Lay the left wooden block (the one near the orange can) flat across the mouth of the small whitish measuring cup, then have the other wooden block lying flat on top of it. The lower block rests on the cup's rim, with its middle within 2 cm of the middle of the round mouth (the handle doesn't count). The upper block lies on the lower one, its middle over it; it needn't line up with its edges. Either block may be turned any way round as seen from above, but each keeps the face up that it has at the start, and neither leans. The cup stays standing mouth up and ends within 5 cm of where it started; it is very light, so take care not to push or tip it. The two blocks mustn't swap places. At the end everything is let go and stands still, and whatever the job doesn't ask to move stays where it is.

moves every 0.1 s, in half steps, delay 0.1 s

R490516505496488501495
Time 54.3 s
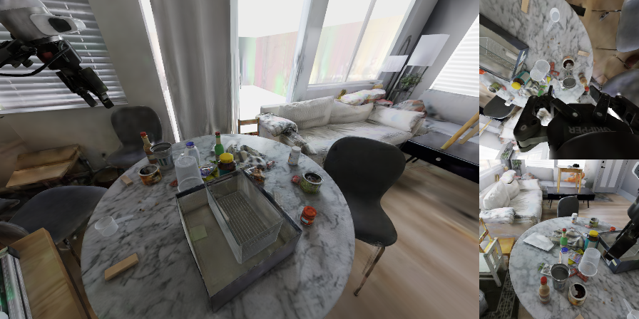C535 R398538369517597518410508542084e356459242

R480532510494476500495
R465556515489464500492
R455572520487458500500
R466558518492468499500
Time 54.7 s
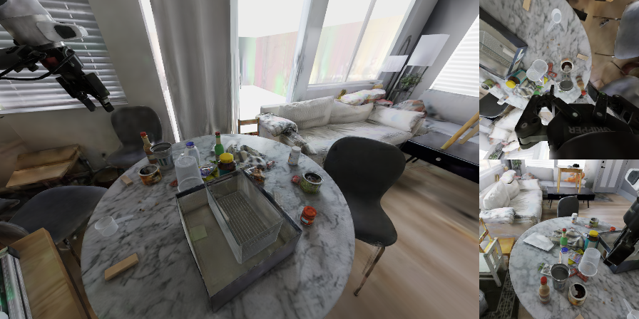C535 R395542370515598516406510532076e357459244

R465562519492468499495
R465566521492464497495
R470556517494468498500
R468566518492464497500
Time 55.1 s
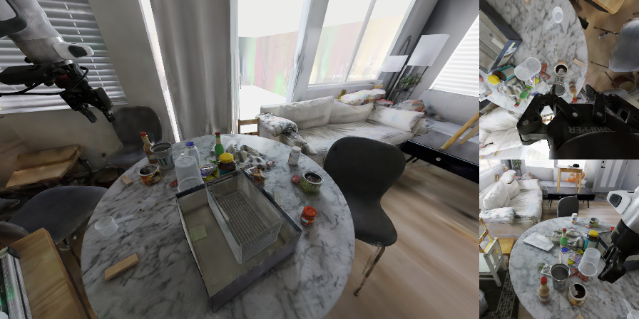C535 R388553373512598513401510514070e360458250

R466572518491460497500
R473560516492466497500
R470568517491464497491
R470572517491460497491
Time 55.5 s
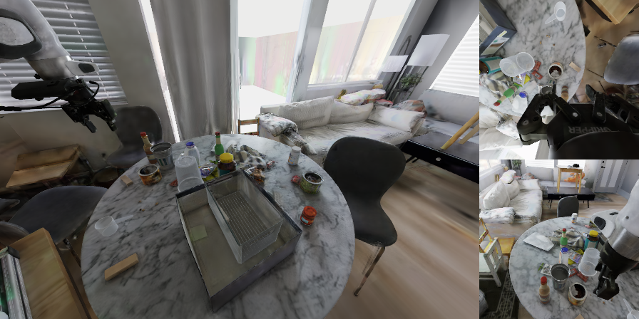C535 R383561374510599510401511499068e362458255

R476560515492464497493
R475568516492462497500
R472574518491458497500
R477562515492464497500
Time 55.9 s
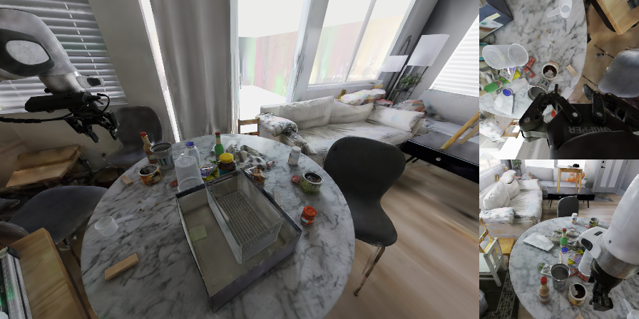C535 R379571376509599506402510481060e365459262

R477570517492462499493
R476574519492460499493
R483560517492466497495
R482568519492464499500
